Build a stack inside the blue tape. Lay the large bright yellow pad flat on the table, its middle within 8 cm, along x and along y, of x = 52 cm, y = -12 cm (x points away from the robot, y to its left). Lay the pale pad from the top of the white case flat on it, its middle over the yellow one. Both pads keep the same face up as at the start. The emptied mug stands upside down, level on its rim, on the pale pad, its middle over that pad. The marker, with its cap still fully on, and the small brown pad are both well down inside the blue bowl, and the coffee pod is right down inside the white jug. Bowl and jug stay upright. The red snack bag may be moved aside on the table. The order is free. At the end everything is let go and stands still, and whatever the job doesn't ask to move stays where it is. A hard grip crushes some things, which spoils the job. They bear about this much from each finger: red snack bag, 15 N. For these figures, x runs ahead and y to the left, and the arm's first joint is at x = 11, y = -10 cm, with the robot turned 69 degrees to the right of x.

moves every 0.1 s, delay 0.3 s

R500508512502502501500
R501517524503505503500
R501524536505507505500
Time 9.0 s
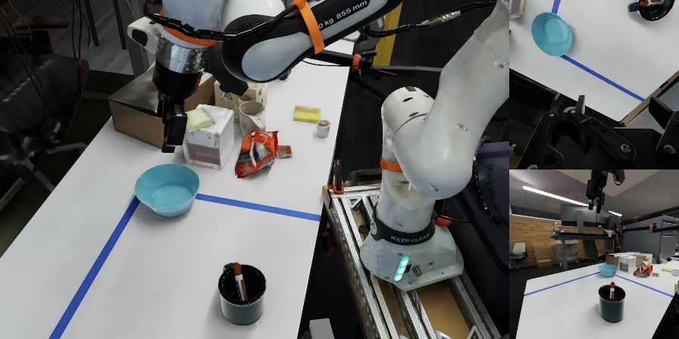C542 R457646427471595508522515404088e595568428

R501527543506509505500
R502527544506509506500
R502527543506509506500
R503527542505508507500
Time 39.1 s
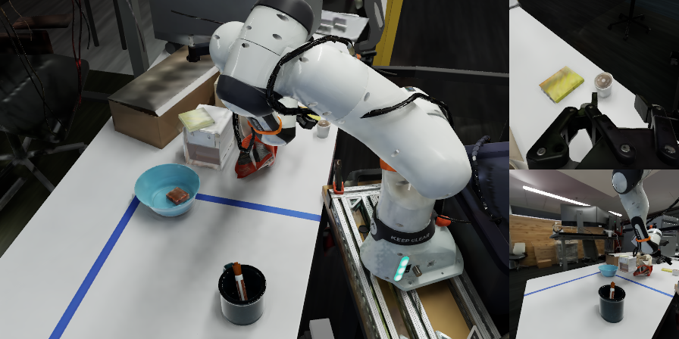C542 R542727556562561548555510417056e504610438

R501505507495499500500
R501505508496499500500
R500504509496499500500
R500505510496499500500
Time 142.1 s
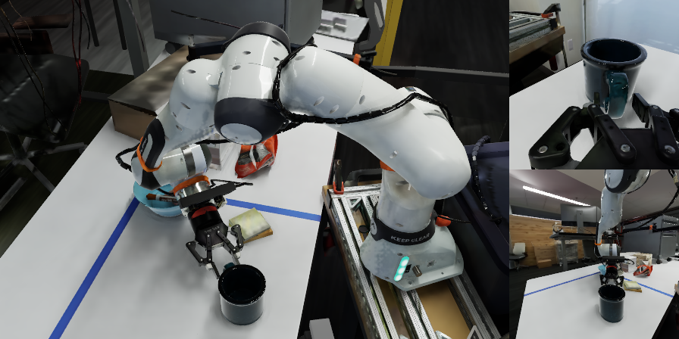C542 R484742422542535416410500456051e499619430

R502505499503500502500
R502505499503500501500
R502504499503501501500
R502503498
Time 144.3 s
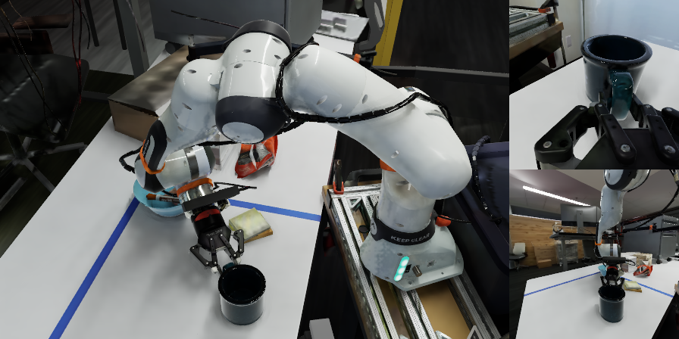C542 R485744420540537417410500457032e499618428

R500501501500499500476
R500501501500499500476
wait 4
R500486501
R500472500
R501460501504500498490
R502449501508501495490
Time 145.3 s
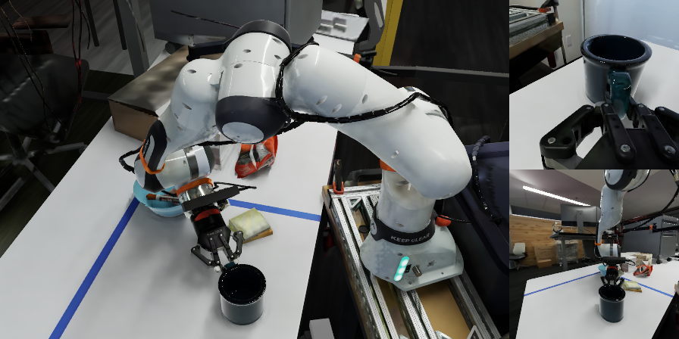C542 R485744420541538417410500456024e500617428

R504448499514503492490
R507451497518505490490
R509458496521506489490
R512463496523507489490
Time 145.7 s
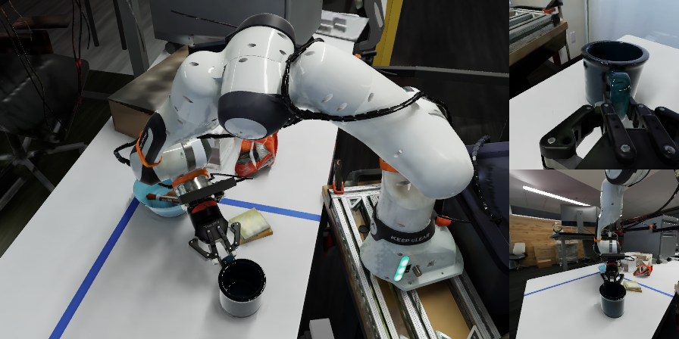C542 R484738424543542420411504454024e502613426

R513468497523507488490
R513470497523508488490
R513471498523508488490
R512473499523508489490
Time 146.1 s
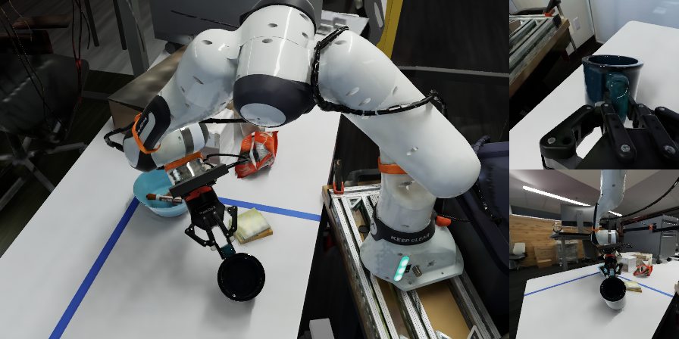C542 R484730427546556431411522459024e509601419

R512474499522509489490
R512475500522509490490
R512476501522509490490
R512477501523509490490
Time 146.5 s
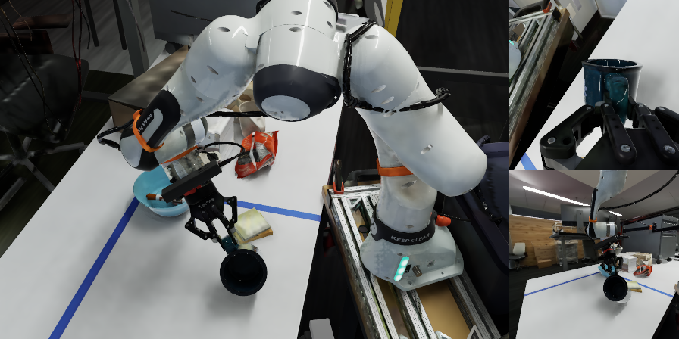C542 R486725429550568446413540471024e516594412

R511479501523509490490
R511480502523509490490e525481494
R511482503523509491490e522484494
R511482504523509491490
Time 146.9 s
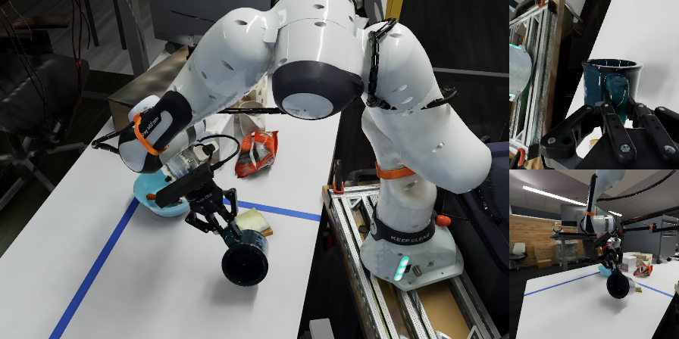C542 R487721433554575462417554487024e521589406

R511483505523509492490
R511483505524509492490
R511485507524508492490
R511487508525508491490
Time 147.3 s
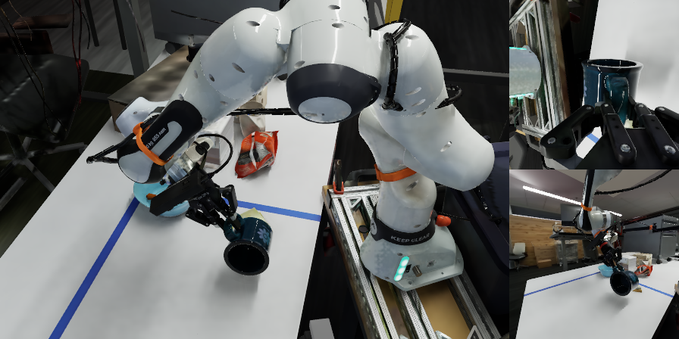C542 R487718436560578479422562507024e525588402

R510489511525507491490
R510490513526507490490
R508489514527506490490
R508487515527506489490
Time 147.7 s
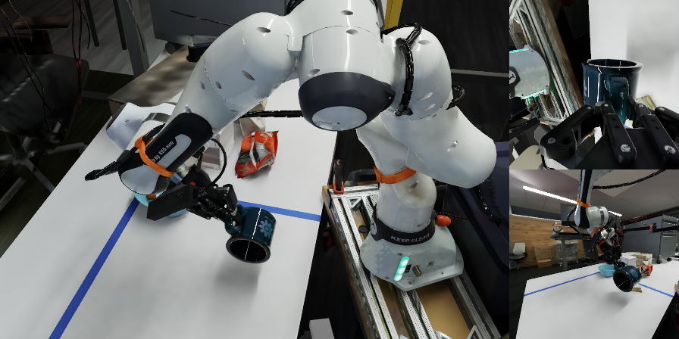C542 R488715439564577495427562527024e528588397

R508486514527506489490
R508485515528506489490
R507485516528505489490
R507485516529505489490
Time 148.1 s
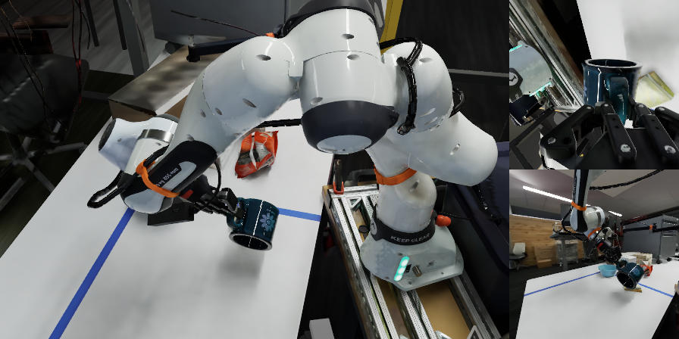C542 R489714443568572511432557545024e527592390

R507485516529504489490
R507485517529504489490
R507485517529503489490
R506485517530503490490
